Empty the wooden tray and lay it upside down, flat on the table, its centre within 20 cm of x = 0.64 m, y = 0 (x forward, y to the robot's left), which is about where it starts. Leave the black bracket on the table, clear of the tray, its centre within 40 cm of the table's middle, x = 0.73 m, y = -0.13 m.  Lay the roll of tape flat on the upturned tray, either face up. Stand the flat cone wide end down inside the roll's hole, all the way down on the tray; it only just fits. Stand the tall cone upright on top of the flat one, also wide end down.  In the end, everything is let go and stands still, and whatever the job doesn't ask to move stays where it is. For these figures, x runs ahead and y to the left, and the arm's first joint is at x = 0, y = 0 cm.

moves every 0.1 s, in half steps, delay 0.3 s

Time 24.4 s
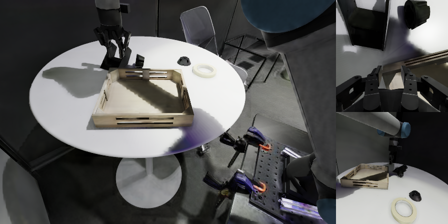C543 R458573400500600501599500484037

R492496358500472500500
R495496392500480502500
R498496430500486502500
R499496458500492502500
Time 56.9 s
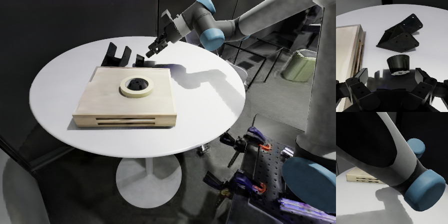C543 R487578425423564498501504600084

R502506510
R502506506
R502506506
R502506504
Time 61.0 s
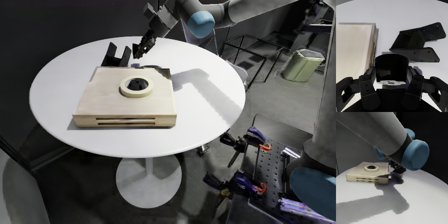C543 R478573412438579495491499600055

R523472379521490392490
R523478379521490390490
R523484381521490388490
R523486381521490388490
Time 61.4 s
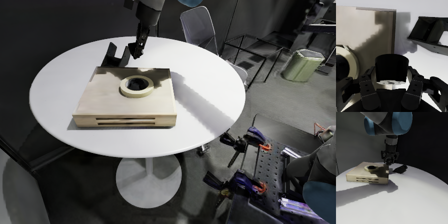C543 R480567398473596499487497599055

R521488386521490390490
R519490390521490394490
R516496402518490402490
R512502414518490412490
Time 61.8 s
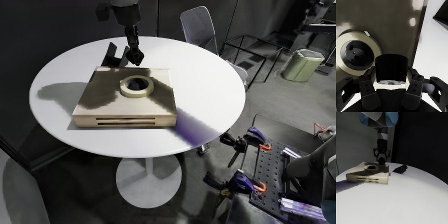C543 R483566383519598506482497598055

R510508432514492428490
R507512448511494444490
R505512464507496460490
R503510478505498474490
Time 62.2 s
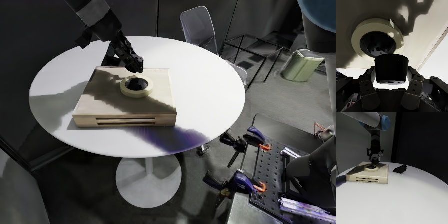C543 R485565371556581515477498597055

R500508486502498484490
R500504494502500492490
hold
hold
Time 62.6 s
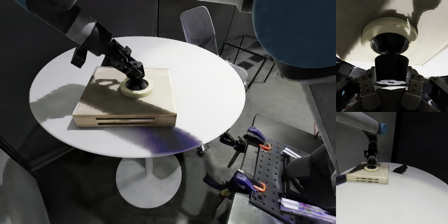C543 R486567366571568519475500597055

hold
hold
hold
R500504500
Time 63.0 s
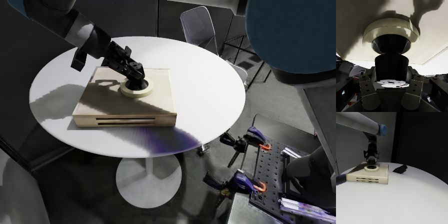C543 R486567365572566519475500597055

R502510500
R504520500
R506530500
R506532500
R506530502
R504522502
R504514502
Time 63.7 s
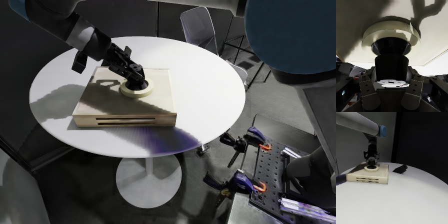C543 R486569365572566519475499597055

R504506502
R504502502
R504500502500500500525
R504500502500500500525
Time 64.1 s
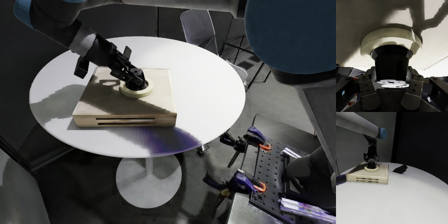C543 R486573365572566519475499597055

R502498502500500500525
R502498502500500500525
R502498500500500500525
R500498500500500500511
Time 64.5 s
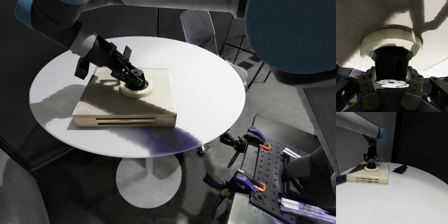C543 R486573365573566519475499597055

hold
hold
hold
R498490500
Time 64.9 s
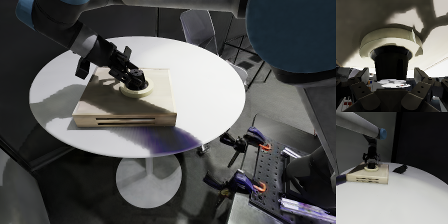C543 R486573365573566519475500597080

R496484500
R494458498500500502500
R492436496498500504500
R494400490496500514500
R496370486493500526500
R500356482491500536500
R506352482489500542500
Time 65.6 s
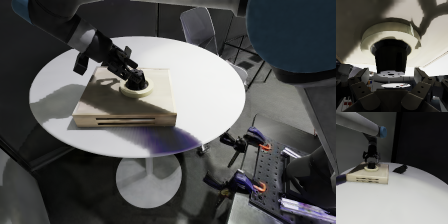C543 R486569365572566519475500597080

R508376484489500538500
R508400486491500532500
R506436490493500522500
R504462494496500514500
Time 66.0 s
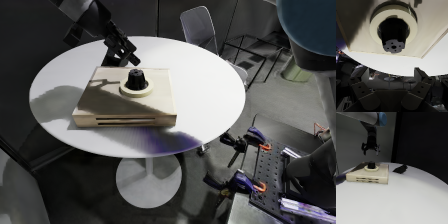C543 R486553364563576517475500597080

R502482496498500508500
R500492498
hold
hold
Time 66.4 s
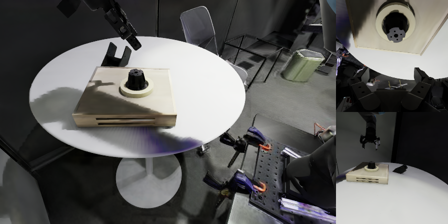C543 R487543362555582514475500597080

hold
hold
hold
hold
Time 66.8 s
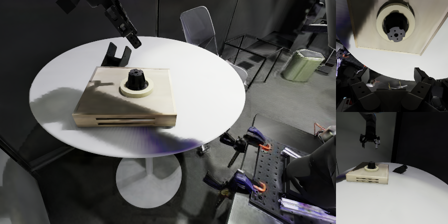C543 R487543362554583514475500597080

hold
hold
hold
hold
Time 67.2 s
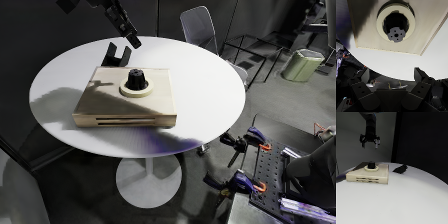C543 R487543362554583514475500597080

hold
hold
hold
hold
